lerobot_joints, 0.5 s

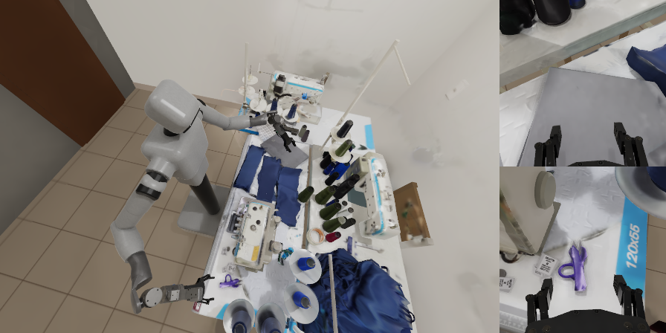R joints -39 31 54 -98 12 23 64, 281 -531 154, 74 22 -64, 30 -96 1, 72. L joints -22 31 -7 -65 8 33 -54, 573 408 88, 67 -30 -68, -42 -91 -1, 63. Camera 434 -430 1129, -11 50 -86, 98 22 0
{"right_j1.pos": -39.3, "right_j2.pos": 30.7, "right_j3.pos": 54.3, "right_j4.pos": -98.1, "right_j5.pos": 12.3, "right_j6.pos": 23.1, "right_j7.pos": 64.0, "right_grip.pos": 100, "left_j1.pos": -21.8, "left_j2.pos": 31.3, "left_j3.pos": -7.3, "left_j4.pos": -64.9, "left_j5.pos": 7.6, "left_j6.pos": 32.8, "left_j7.pos": -53.5, "left_grip.pos": 87}

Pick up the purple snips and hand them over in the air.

{"right_j1.pos": -33.0, "right_j2.pos": 31.7, "right_j3.pos": 43.4, "right_j4.pos": -84.3, "right_j5.pos": 4.8, "right_j6.pos": 13.7, "right_j7.pos": 62.4, "right_grip.pos": 100, "left_j1.pos": -21.8, "left_j2.pos": 31.3, "left_j3.pos": -7.3, "left_j4.pos": -64.9, "left_j5.pos": 7.6, "left_j6.pos": 32.8, "left_j7.pos": -53.5, "left_grip.pos": 86}
